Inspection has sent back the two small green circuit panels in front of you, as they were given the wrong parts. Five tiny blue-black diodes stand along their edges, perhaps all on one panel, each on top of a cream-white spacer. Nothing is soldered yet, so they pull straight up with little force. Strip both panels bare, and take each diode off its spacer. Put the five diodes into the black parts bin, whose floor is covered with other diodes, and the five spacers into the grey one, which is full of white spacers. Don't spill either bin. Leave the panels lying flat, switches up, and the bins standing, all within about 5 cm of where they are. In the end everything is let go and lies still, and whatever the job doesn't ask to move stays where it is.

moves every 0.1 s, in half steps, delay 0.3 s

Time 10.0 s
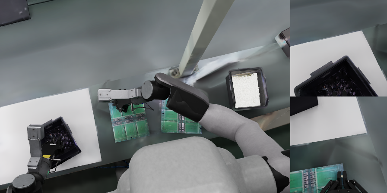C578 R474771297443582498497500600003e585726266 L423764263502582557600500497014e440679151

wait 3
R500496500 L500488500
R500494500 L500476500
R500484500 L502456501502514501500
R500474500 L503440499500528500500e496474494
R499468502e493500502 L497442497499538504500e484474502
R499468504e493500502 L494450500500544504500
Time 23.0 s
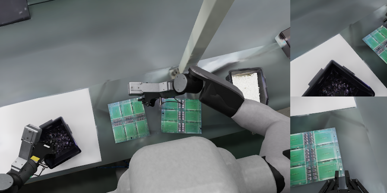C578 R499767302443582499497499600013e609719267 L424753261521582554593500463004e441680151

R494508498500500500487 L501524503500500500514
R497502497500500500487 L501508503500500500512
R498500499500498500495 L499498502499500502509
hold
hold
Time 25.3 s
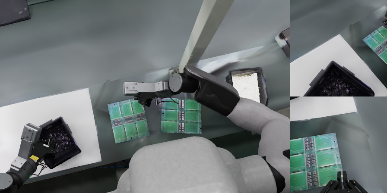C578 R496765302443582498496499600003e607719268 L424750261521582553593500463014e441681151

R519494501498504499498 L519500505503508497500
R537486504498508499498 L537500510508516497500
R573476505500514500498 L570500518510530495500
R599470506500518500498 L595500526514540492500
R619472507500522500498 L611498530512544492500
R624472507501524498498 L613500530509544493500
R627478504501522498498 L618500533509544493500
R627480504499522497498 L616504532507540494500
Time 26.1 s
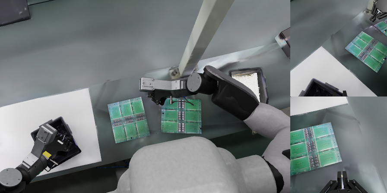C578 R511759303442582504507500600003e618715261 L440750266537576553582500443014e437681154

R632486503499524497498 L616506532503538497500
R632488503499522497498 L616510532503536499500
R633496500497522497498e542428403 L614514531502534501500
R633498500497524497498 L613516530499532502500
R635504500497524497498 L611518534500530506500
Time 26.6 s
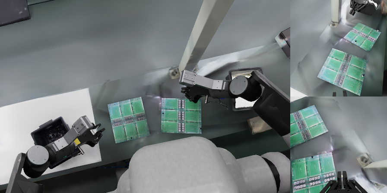C578 R542751306444581516527499596003e637701240 L469751273557571541558499419014e423685168

R634506502497524497498 L610520538501528509500
R633508504499524497498 L615518540499524508500
R629506505498524499498 L613522539498520510500
R616506504498522499498 L600520534498518510500
R603504505498520499498 L587520529498514510500
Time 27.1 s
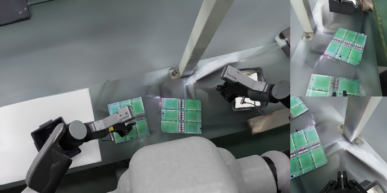C578 R574749308448582526545500589003e641690218 L497758280561576523535499407014e417700193

R572504502498514499498 L558516522499510508500
R547502501501510498498 L541510511500506506500
R522502500 L516506508
R509502499 L507500503
hold
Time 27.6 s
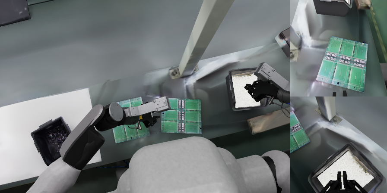C578 R598750309453582533558500582003e638688208 L517764286556581514524500403014e428716214

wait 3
R501514498 L508508501
R501526498 L516516502
R501538498 L523520502
R500544500 L522522504
R497538501 L518516503
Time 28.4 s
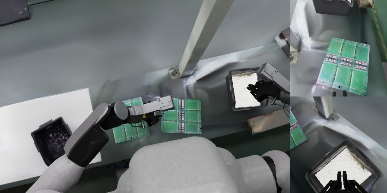C578 R600752309454582534559499581003e637688207 L520765287555582514524500403014e430717217

R497528501 L513510501
R499514502499500502514 L506504500501500498485
R499506502500500500511 L502502501501500498485
R499500502500500500508 L500502500500500500494
hold
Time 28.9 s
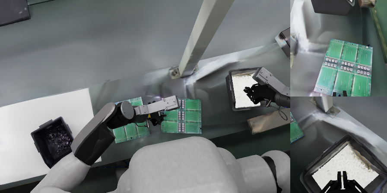C578 R600760309454582534559500581004e637689208 L524769288555582514524500403010e433719218

hold
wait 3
R500492500 L500492500
R500484500 L500486500
R500468500 L502474501
R500456500 L502464501
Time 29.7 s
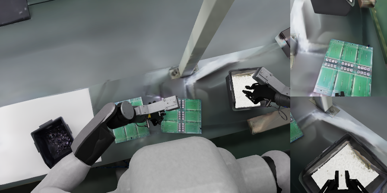C578 R600760309454582534559500581012e637689208 L524769288555582514524500403004e433720218

R500458500 L499464502
R500466500 L499470502
R501482498 L499482502
R503494499 L499492502
hold
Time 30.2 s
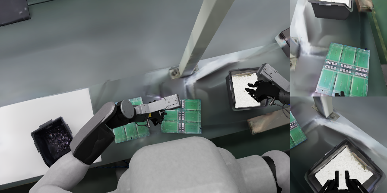C578 R600752309454582534559500581013e637688207 L524763288555582513524500403004e432719219

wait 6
R484500496500494500500 L482492495501498496497
R471500493500490500500 L465486491501496492497
R442500484500482500500 L429480483502490490497
R421500478500474500500 L404472476503486486497
R409500476500470500500 L385474471504480489497
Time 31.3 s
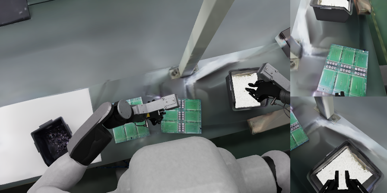C578 R598750309453582533558500582013e638687208 L522760287557581514524500403004e430717216

R408500477502470501500 L377478468504476491497
R406500477502470501500 L376480465503476493497
R405500474500470500500 L374484465501474496497
R405504474501470498500 L376490461498472499497
R406508477503468499500 L375494458496470500497
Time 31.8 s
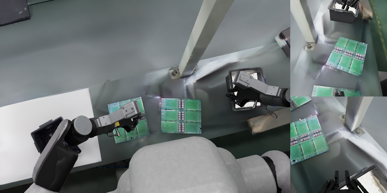C578 R578750303447582521538500593013e641686214 L497752282564572527538501408004e419702191

R406512477502468501500 L376496461495466502497
R408516477500470500500 L373498462494462504497
R412520479500470500500 L374500465493460506497
R413524481503468499500 L372502466493458506497
R416526485504470500500 L376504465491456507497
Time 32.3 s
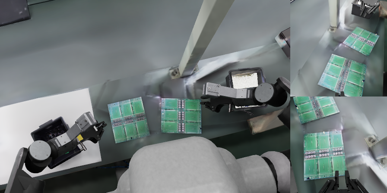C578 R554753296443582507512501599013e645687232 L467747275556571543561500420004e423684167

R413526488504470501500 L376504465488454508497
R420524491503474503500 L392502469486458508497
R428522492501478503500 L403504473486462508497
R450516496501486503500 L432502482490474505497
R467510498501492503500 L456502487492482503497
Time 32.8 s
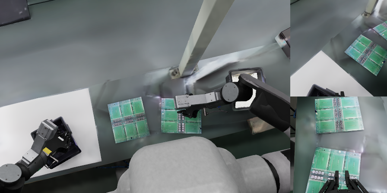C578 R534761289444582491486501599013e639697251 L436747267533577554585500448004e437681154

R485506501 L479502494497492503497
R496502500 L493500497
R499500502
L497502497
L499502497
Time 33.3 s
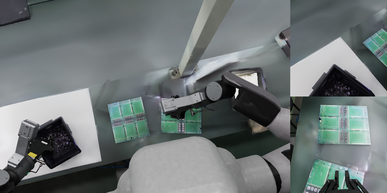C578 R525764288444582486476500597013e631705257 L423747264521582553593500463004e439682153

L499502497
L499502497
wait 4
R494512498 L500522500
R487524495 L500542500
R481530493 L502560501
R481530493 L502570501
R484522496 L502562501
R490512498 L504548501
R494504500500500500488 L501524503501500498514
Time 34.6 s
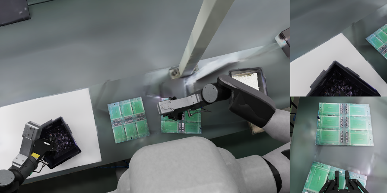C578 R522769287444582487476500597013e629708256 L423756263520582553593501463004e439683153

R498502499500500500488 L501506503501500498512
R498500499500500500495 L500498504500500500509
L503498503
L503498503
L501498503
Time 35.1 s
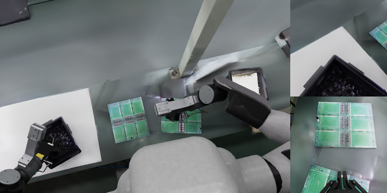C578 R521772286444582486476500597003e628710256 L423765263521582553593500464014e438685155

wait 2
R500496500 L501488503
R500494500 L502476501
R500482500 L498456499
R502474501 L499440497
R501470503 L496442499
R501470503 L497452497
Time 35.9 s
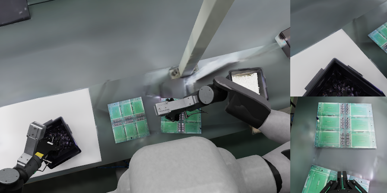C578 R521771286444582486476500597003e628709256 L423761264521582553593500463014e438684155

R499480502 L497474497
R501492503 L499492497
hold
hold
hold
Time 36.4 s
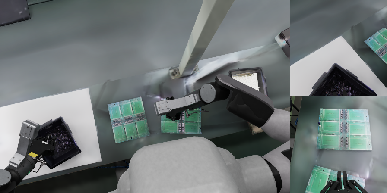C578 R521765286444582486476500597003e629708257 L423750264521582553593500463014e439682153

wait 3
R516492504500504500498 L515500499505506498500
R531484508500510500498 L530500501508512497500
R566474519501520498498 L556502500511522494500
R590466522501528498498 L577502500514530492500
R608468525501532498498 L589504498512534492500
R616472521499532497498 L593504497512536492500
R621480521498532495498 L592504499508536495500
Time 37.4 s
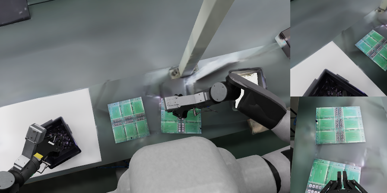C578 R529760290442581492487500599003e635701252 L431749264530577556588500453014e440681152

R621484519498532495498 L592504499504536495500
R625488520497534497498 L594508500501538498500e462508526
R625494520496536499498 L592514501500538500500e454512536
R623498526498538499498 L593520504499538502500
R621500530499538497498 L589528502498538506500
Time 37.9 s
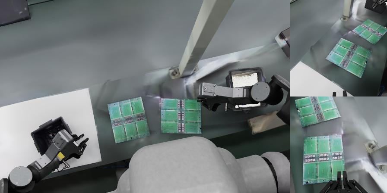C578 R556751298443581510515499599003e647682233 L454750263551571548569500428014e435680155

R620502529499536497498 L585534501494538510500
R617502530500534500498 L581538501495538513500
R604504525500530500498 L570536501497536514500
R592504523498526499498 L559534501496530516500
R564502516498518499498 L538524506498520512500
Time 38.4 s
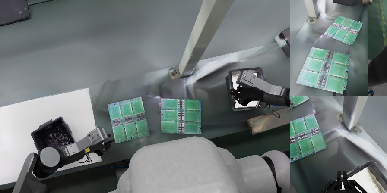C578 R586750305449582525544499590003e642682212 L477758263559576527542499409014e421683168

R543502510500514500498 L528512506500514506500
R520500503500506500498 L510506506500506504500
R508500501 L503502503
L499500504
hold
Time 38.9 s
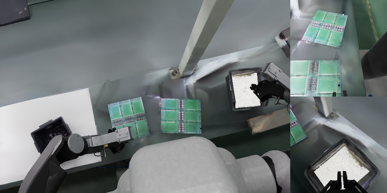C578 R603750309454582533558500581003e639683208 L488764263556582513524499403014e414690183

hold
hold
hold
R502514501 L508510501
R502526501 L516518502
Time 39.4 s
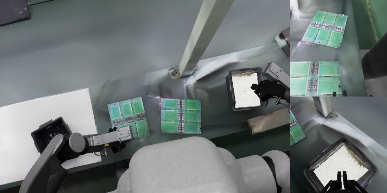C578 R603750309454582533559500581003e639683208 L488764263556582513524500403014e414691184

R500538500 L523520502
R500544500 L522520504
R498538499 L518514505
R498530499 L511508504
R497516501502500501514 L504504501501500498485
R499504502502500501511 L500502500500500500485
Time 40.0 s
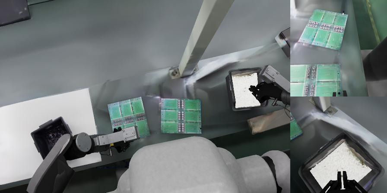C578 R604758309454582533559500581003e639684209 L492769264555582513523500403014e416696185

R499500502500500500508 L500500500500500500494
hold
hold
hold
hold
